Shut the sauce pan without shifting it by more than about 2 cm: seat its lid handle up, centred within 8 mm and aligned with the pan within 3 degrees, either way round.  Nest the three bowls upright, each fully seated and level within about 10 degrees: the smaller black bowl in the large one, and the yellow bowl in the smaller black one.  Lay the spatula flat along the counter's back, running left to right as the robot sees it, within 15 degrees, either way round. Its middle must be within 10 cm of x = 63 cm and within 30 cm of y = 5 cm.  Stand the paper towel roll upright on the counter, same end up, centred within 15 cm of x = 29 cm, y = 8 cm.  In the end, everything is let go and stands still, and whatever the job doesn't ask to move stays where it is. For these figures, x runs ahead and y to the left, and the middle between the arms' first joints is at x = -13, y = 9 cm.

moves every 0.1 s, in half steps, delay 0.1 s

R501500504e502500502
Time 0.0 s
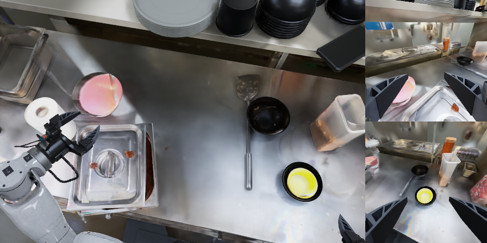C566 R620700267485558580598501517089e588667149 L428697338554529579582504443090e430720231

R504498513503504506500e509498505
R508498525506508511500e518498509
R512502535505510515500e529496514
R515506544505514519500e538494520
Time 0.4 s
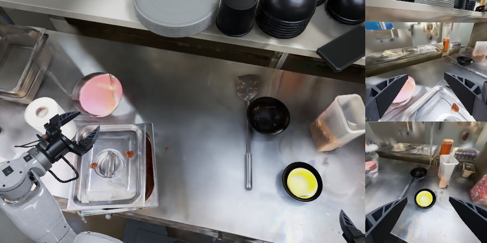C566 R622699272486554583599507512089e591667151 L428697338554529579582504443090e430720231

R520512549504516522500e543494525
R523524551500520526500e548494531
R525534553495522529500e553492536
R522548549489524530500e555490540
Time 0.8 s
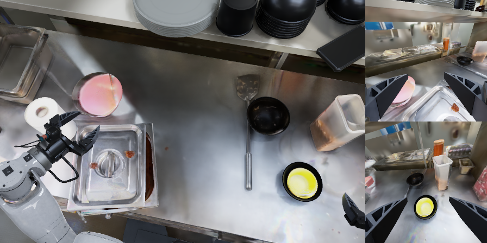C566 R627703282489551586597525497089e600665157 L428697338554529579582504443090e430720231

R522562545485524531500e554490544
R514576536479524530500e552490548
R510586527472524529500e551490550
R503592516468522528500e547490551
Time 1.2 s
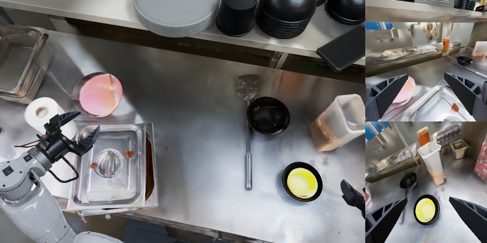C566 R631716290493560579587543474089e610664166 L428697338554529579582504443090e430720231

R499596504466520526500e543492552
R491594493463518522500e539492550
R488588486462514518500e532492549
R485578480466510516500e528492546
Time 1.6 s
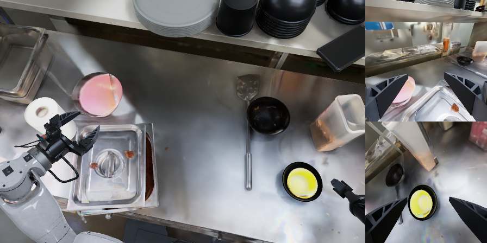C566 R630735289492578563574547451089e618662175 L428697338554529579582504443090e430720231

R484566476470510513500e523494539
R486554476473508508500e517494532
R487538482479504506500e512496526
R492522489488502504500e509498517
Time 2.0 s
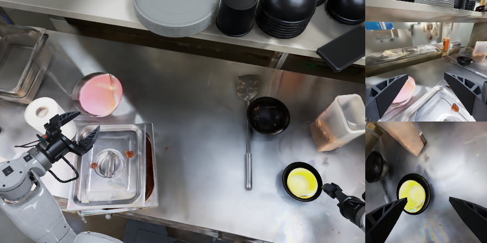C566 R628746285490588547567541439089e622661181 L428697338554529579582504443090e430720231

R497510496e503500506
R500504498
hold
hold
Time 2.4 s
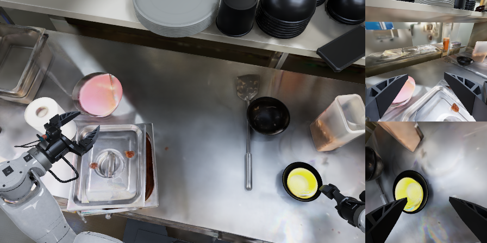C566 R627747284489588546567541438089e622661183 L428697338554529579582504443090e430720231

hold
R501506504500500500482
R501514506498500500482
R501518508498500500471
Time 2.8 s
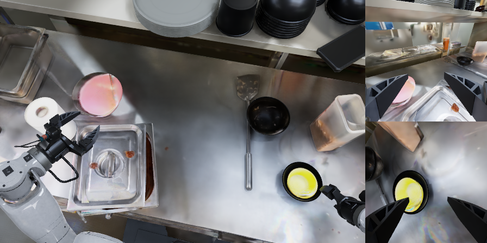C566 R627748285489588546567540438073e623661184 L428697338554529579582504443090e430720231

R499518508500500500480
R499518506500498500471
R499518506498498500481
R499516508498500500471
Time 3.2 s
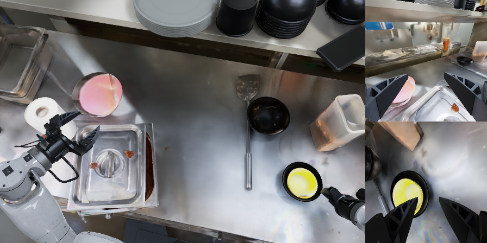C566 R627752287489588545567540438032e624660188 L428697338554529579582504443090e430720231

R497516507500500500480
R497522509500500500489
R498526511
R499518506
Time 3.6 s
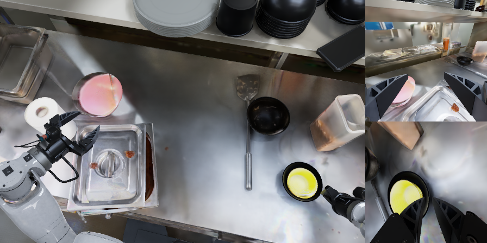C566 R627755289489588546567541438017e626660191 L428697338554529579582504443090e430720231

R497518505
R497522509
R497520507
R499514504
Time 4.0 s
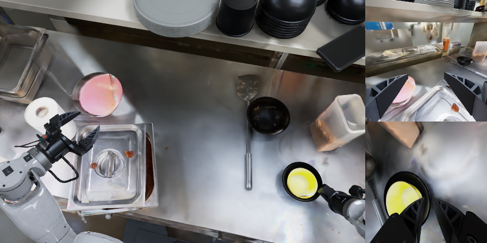C566 R626759291489588546567541438017e627659195 L428697338554529579582504443090e430720231

R500508502500500500483
R500504500500500500483
R500502498498500500494
hold
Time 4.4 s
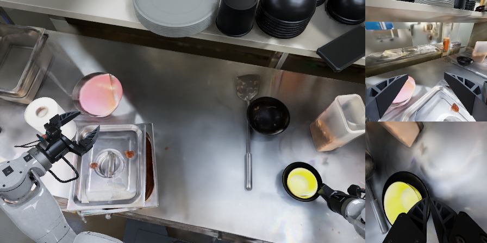C566 R626759291489588546567541438003e627659196 L428697338554529579582504443090e430720231

hold
hold
R496480501
R490460504
R479442518
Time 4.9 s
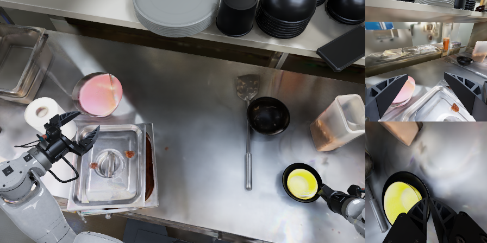C566 R625757290489589543567539437003e627659195 L428697338554529579582504443090e430720231

R470436525
R455434532
R445434537
R429432546
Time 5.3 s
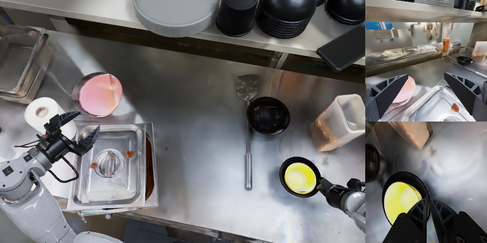C566 R616744296489589544566539436003e627659194 L428697338554529579582504443090e430720231

R419432552
R447456533
R480482515
R501496504
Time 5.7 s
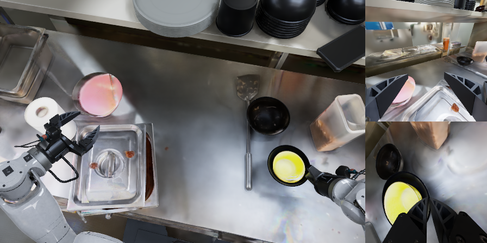C566 R608737301489589545567540438003e627658197 L428697338554529579582504443090e430720231

R501496504
R500496502
R500496502
R500496502
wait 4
R508498509502502498498e501498506
R528494532501504492498e507492529
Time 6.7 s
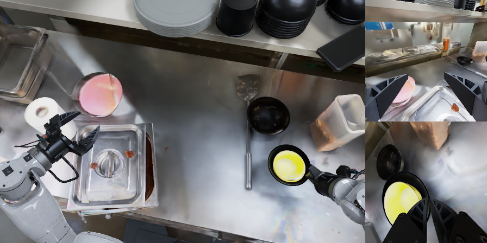C566 R608736301489588545567540437003e628658200 L428697338554529579582504443090e430720231

R547488565499508484498e511486565
R549480599501510480498e512488595
R531476627503512483498e505496619
R501480644506514489498e493510631
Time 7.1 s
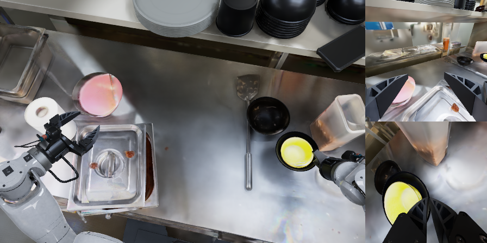C566 R617732323505588547565532431003e628658218 L428697338554529579582504443090e430720231

R469490647506516497498e482528635
R437504634503518508498e468544629
R417516613503518516498e458554612
R413526587499516520498e456556590
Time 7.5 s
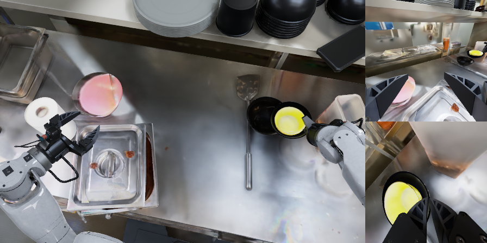C566 R606733347506588547554537424003e623664239 L428697338554529579582504443090e430720231

R425530559497514521498e460548565
R451522532496510513498e472532539
R480510511499504504498e488514516
R495502505
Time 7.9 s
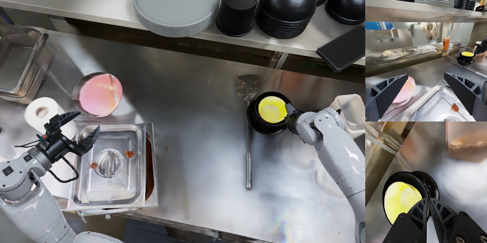C566 R597737353502589546547540421003e618670248 L428697338554529579582504443090e430720231

hold
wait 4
R503538506e491516506
R506610509e478548514
R502636500e472558513
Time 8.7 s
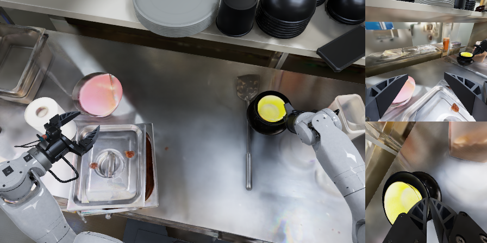C566 R598749355503588547547541421003e617674249 L428697338554529579582504443090e430720231

R499582492e483534507
R498520498
hold
hold
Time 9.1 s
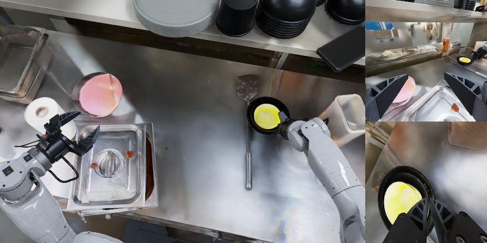C566 R598756354502589546546540421003e614679250 L428697338554529579582504443090e430720231

hold
R498498502500500500514
R497498505500500500509
R497498505498500500505
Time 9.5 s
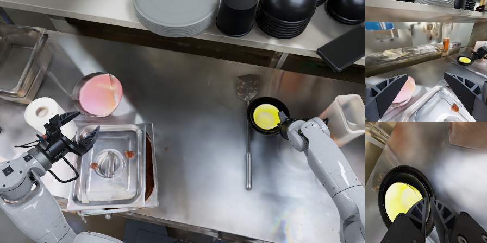C566 R598755355502589546546540421012e614679250 L428697338554529579582504443090e430720231

hold
R499490494
R498480488
R501464482
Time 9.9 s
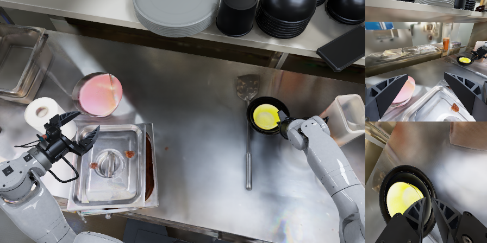C566 R598753354502589545547539421011e615678250 L428697338554529579582504443090e430720231

R500454476
R501448471
R503446469
R506446465500500500507
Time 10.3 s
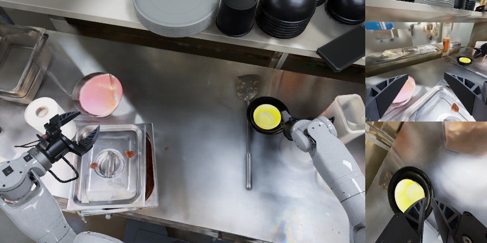C566 R598742348502589545547539421012e620673244 L428697338554529579582504443090e430720231

R509446458500500500507
R512446449500500500509
R517446444500500500505
R520446438500500500507
